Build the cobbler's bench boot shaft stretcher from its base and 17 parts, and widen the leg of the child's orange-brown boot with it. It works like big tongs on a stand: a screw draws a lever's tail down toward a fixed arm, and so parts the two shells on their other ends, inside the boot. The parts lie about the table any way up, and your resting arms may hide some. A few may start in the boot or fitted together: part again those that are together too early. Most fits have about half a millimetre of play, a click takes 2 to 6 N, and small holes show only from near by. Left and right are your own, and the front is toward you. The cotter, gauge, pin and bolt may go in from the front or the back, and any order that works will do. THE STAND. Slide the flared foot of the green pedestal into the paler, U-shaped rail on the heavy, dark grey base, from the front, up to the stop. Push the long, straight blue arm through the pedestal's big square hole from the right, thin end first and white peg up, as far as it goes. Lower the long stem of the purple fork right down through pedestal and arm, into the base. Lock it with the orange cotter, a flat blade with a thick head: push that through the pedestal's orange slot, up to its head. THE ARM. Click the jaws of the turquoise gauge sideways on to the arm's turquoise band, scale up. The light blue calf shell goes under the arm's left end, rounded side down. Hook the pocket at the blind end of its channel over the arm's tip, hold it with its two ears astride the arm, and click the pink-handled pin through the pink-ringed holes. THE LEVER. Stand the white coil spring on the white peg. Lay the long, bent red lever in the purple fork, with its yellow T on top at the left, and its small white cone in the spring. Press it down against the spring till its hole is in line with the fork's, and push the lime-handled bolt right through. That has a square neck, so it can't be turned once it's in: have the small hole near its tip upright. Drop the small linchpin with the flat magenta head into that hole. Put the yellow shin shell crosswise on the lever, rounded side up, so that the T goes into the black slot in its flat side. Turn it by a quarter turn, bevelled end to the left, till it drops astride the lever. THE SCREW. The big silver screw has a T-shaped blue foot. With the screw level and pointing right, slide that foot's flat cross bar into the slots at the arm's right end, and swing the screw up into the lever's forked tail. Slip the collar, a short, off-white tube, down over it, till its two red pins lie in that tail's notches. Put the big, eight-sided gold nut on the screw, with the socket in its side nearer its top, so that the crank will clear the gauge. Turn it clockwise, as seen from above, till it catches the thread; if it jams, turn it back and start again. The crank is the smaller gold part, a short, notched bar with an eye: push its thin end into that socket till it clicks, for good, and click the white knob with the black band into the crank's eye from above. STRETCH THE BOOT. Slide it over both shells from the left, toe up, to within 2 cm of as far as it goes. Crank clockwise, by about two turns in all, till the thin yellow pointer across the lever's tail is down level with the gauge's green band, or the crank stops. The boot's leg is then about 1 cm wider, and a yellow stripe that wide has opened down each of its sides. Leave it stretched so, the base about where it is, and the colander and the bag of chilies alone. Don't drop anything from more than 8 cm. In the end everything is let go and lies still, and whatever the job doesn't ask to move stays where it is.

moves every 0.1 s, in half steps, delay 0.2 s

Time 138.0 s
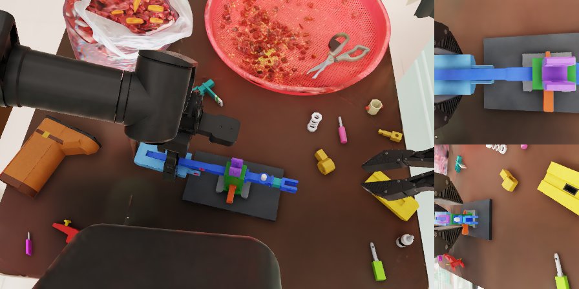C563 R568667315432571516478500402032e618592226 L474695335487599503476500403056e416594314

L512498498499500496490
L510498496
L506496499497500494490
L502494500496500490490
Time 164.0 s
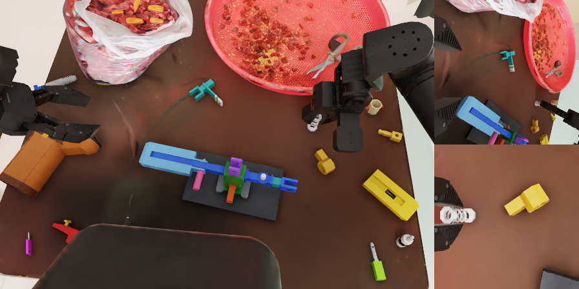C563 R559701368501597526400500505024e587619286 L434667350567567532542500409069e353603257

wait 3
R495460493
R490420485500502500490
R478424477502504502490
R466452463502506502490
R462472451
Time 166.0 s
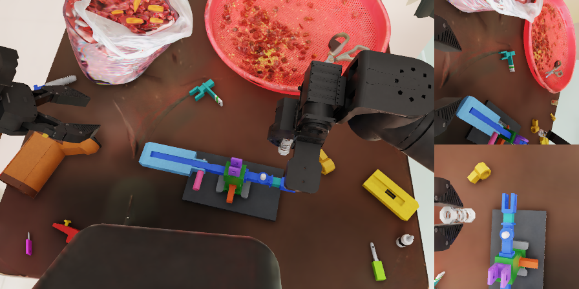C563 R533672336505597525402501519024e600616274 L434667350567567532542500409069e353603257

R473482468498502500490e505466507
R489488483
R492500487502502498490
R489508483
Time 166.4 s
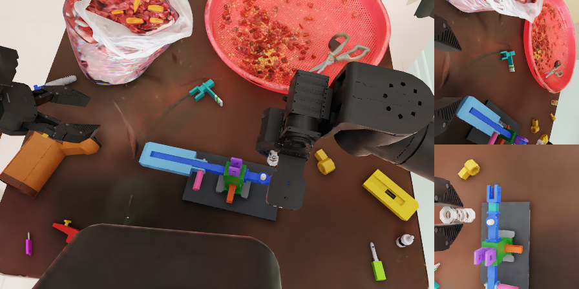C563 R527668329506597524402500521024e600613275 L434667350567567532542500409069e353603257

R487510480e503480504
R489508483498502500490e503472506
R496504490
R494504491
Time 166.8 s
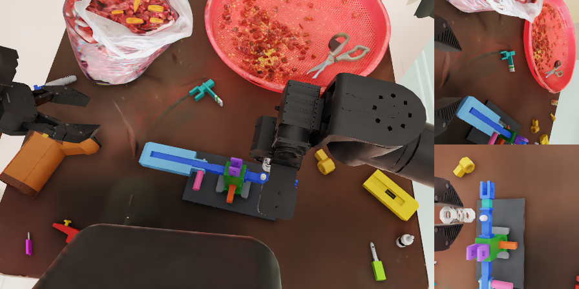C563 R524670326506597524403500523024e600611276 L434667350567567532542500409069e353603257

R493506491
R492506489e501480504
R494506489e503474504
hold
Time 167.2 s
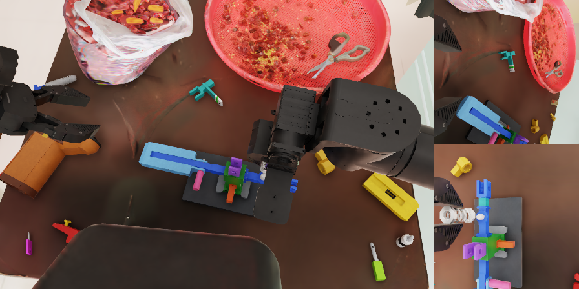C563 R523671325506597524403500523024e600609276 L434667350567567532542500409069e353603257

hold
hold
hold
hold
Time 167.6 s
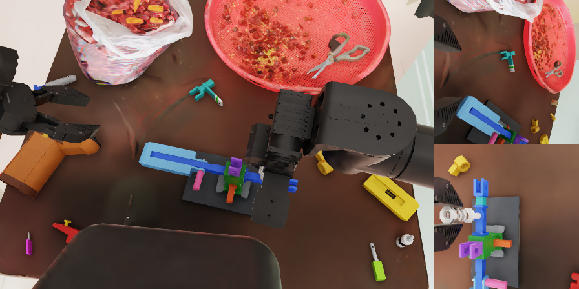C563 R522671324507597524403501523024e600607277 L434667350567567532542500409069e353603257

hold
R500506500
R498510500
R500514498500502498490
R498514498
R497514496e497482507
R497512496e499476506
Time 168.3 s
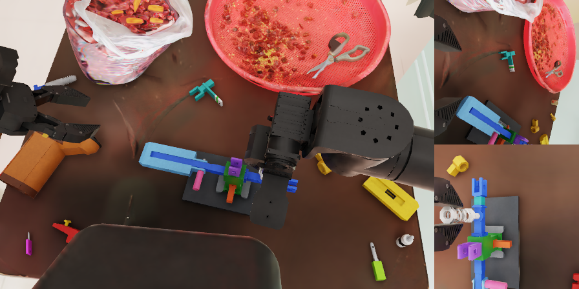C563 R522673324507597524403501524024e600607277 L434667350567567532542500409069e353603257

R502506500
R502506500
R500508502
R500508500
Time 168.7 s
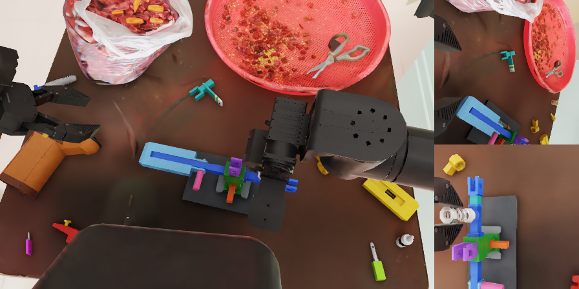C563 R522675324507597524403501524024e600604278 L434667350567567532542500409069e353603257

R500510500e499486504
R500510500e499484504
R500506500
R500506500
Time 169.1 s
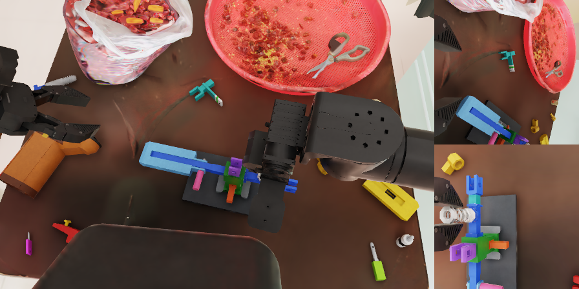C563 R522676324507597524403501524024e600604278 L434667350567567532542500409069e353603257

R500508500
R500508500
R500508500
R500504500e499488504
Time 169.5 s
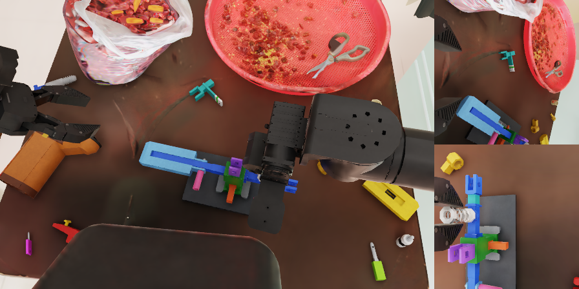C563 R522677324507597524403501524024e600603278 L434667350567567532542500409069e353603257

Re499488504
hold
hold
hold
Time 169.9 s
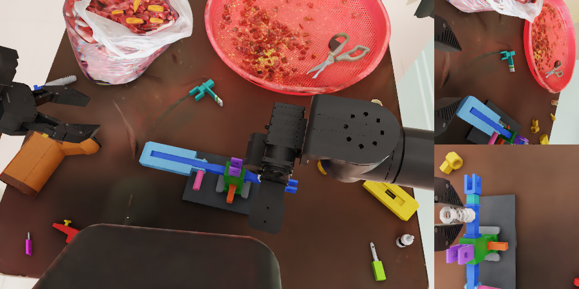C563 R522678324507597524403501524024e600602278 L434667350567567532542500409069e353603257

hold
hold
R500500500500500500514
R500500500500500500513
R495458493502500500510
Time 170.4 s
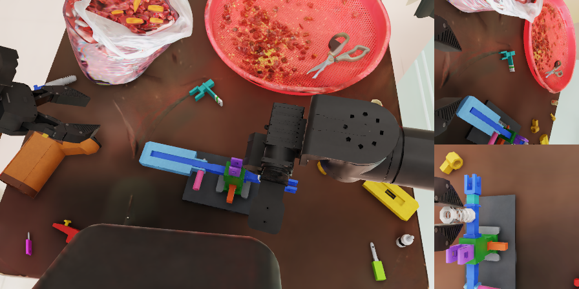C563 R522678324508597524403502524024e600601278 L434667350567567532542500409069e353603257

R490418487502498500500
R480434527511488502500
R477470562517478503500
R485492557512482500500
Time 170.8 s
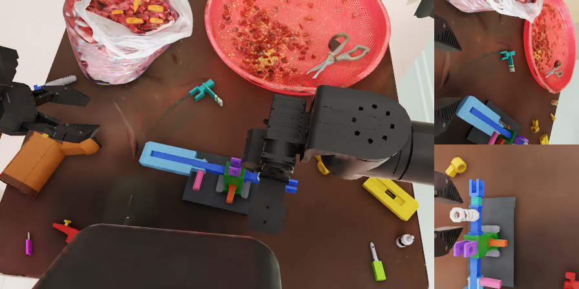C563 R521669323507597525402501522035e600599279 L434667350567567532542500409069e353603257

R485504557512480500500
R480514564516474501500e486494514
R492512540508486501500
R494514537508484501500
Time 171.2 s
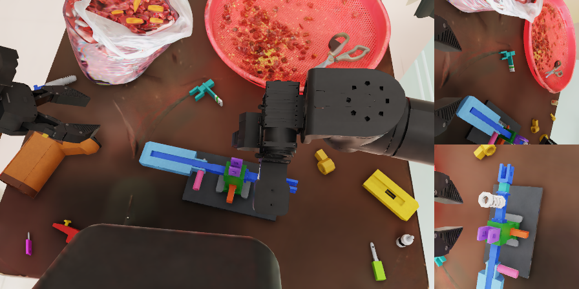C563 R516668335500593536400498505035e597597282 L434667350567567532542500409069e353603257

R484518555516474501500
R485524561516472501500
R485528557516472501500
R487528559516472499500
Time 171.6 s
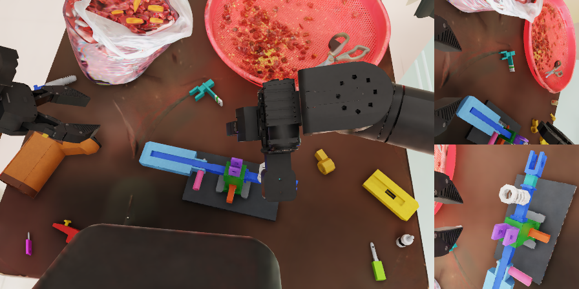C563 R513671345492589545401497488035e595597283 L434667350567567532542500409069e353603257

R485530557516470499500
R485530559516472501500e487522510
R487534557514472502500e485526510
R483534559514474502500
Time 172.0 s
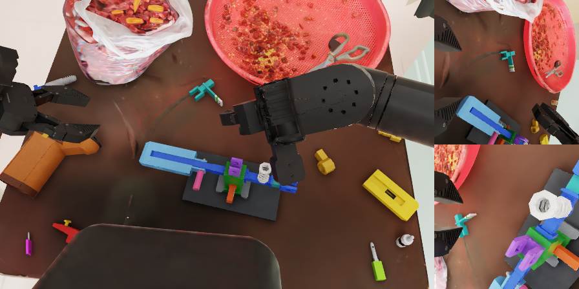C563 R509675356481583552405499468035e593598286 L434667350567567532542500409069e353603257

R483534561516474501500
R489526536510484500500
R493532533506488499500
R485536547508482501500
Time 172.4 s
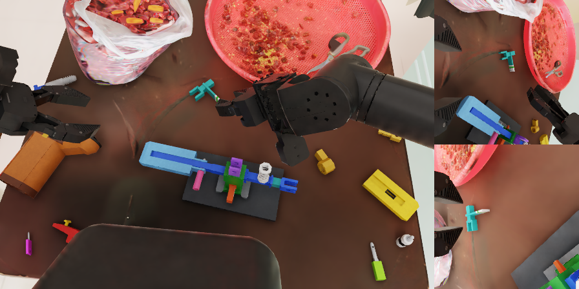C563 R505682370468575557415503447035e589602289 L434667350567567532542500409069e353603257

R489542548508484501500
R496528527504494499500
R495524517502498500500
R491524520
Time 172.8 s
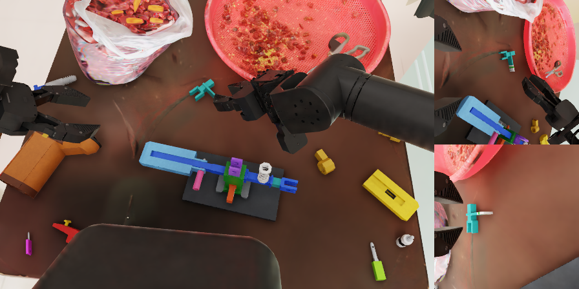C563 R502688378461572557421506439035e584605291 L434667350567567532542500409069e353603257

R493528517502498500500
R492522515
R494518513
R496514511500498500500
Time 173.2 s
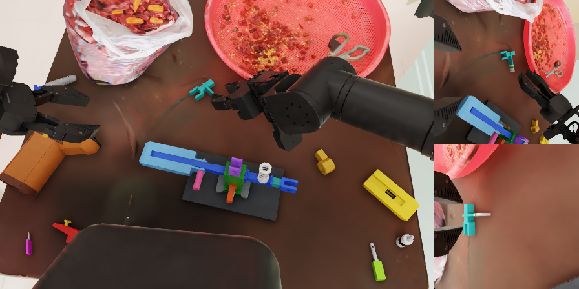C563 R500692382460571558422507437035e581607293 L434667350567567532542500409069e353603257

R497512509
R499512508
R497512509
R497512509502498500500
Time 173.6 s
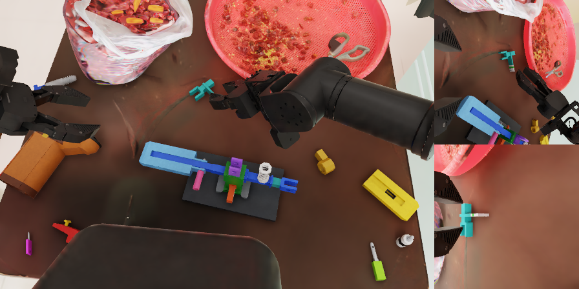C563 R499695384459571557423507437035e579609294 L434667350567567532542500409069e353603257

R497510507
R500506502
hold
hold
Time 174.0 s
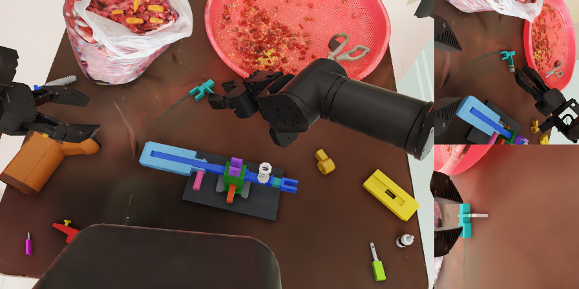C563 R498696385459570558424508436035e577610295 L434667350567567532542500409069e353603257

hold
R495514509
R487528520
R490522512
R491518509
R492520515
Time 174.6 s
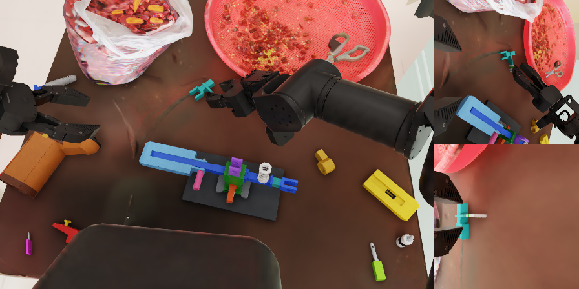C563 R497699387459570558424508436035e574612296 L434667350567567532542500409069e353603257

R490522512
R495514507
R497510507
R495510509
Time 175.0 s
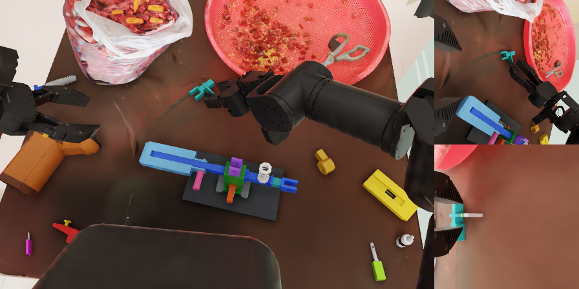C563 R495702390459570558424508436035e570614297 L434667350567567532542500409069e353603257

R495512507
R495512505
R495512507
R495512507
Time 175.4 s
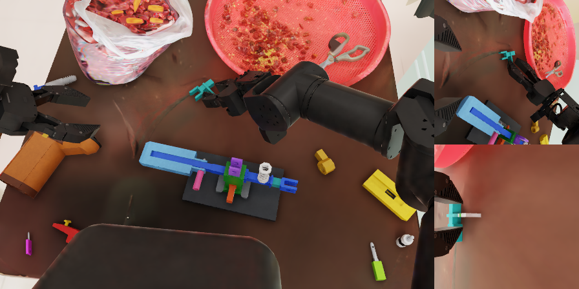C563 R494704391459570558424508436035e567615298 L434667350567567532542500409069e353603257

R497508505
R500504500
hold
hold
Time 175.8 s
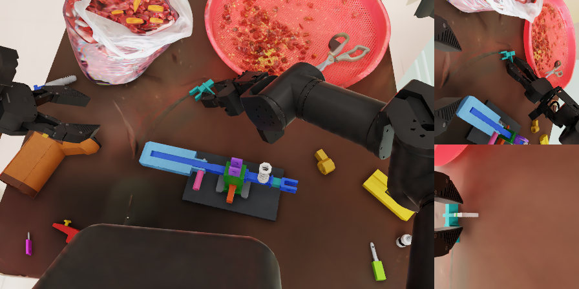C563 R493706392459570558424508436035e565616298 L434667350567567532542500409069e353603257

hold
R500502500498500500465
R500500500498500500465
R500500500500502500475
R500498500500500500494
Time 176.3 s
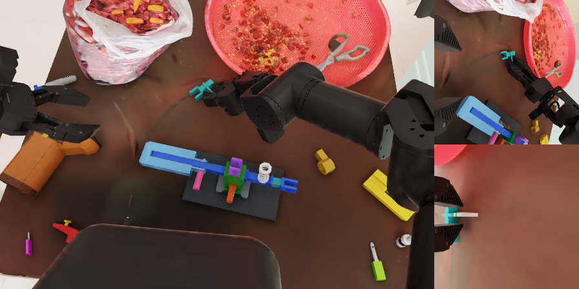C563 R493706392459571557424507436016e565616298 L434667350567567532542500409069e353603257

hold
hold
R503500504
hold
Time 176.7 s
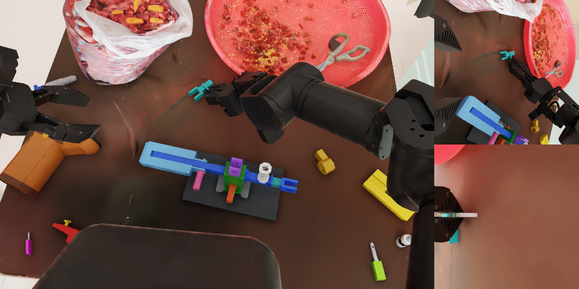C563 R493706392458571557424507436005e565616298 L434667350567567532542500409069e353603257

hold
hold
hold
hold
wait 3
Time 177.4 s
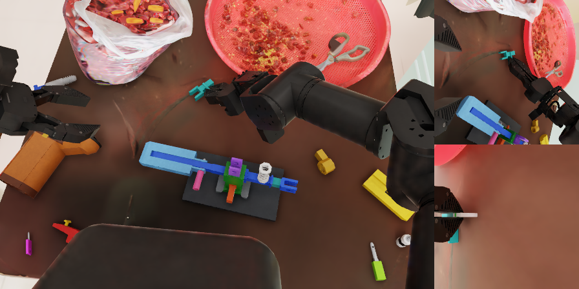C563 R493706392459571557424507436005e566615298 L434667350567567532542500409069e353603257

R499454492498502500496
R498410484
R491388467497508505496
R489402443491512506496
R486412425485512506496
R488412425487514506496
